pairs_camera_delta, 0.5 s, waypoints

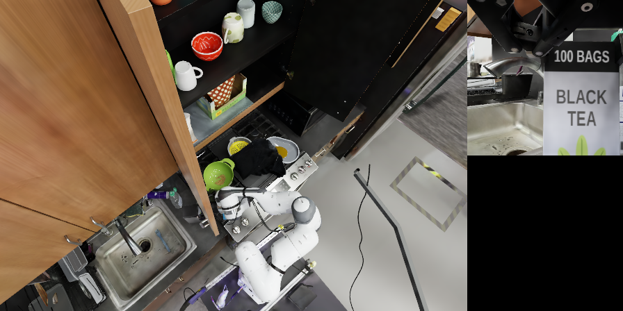R -233 328 1532, -92 22 31, -7 -89 44, 63. Camera 1817, 0 -44 -90

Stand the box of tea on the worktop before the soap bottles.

position x=+3 y=+0 z=-1 rotation rx=+0.1 ry=-0.2 rz=+0.2 grip=-40
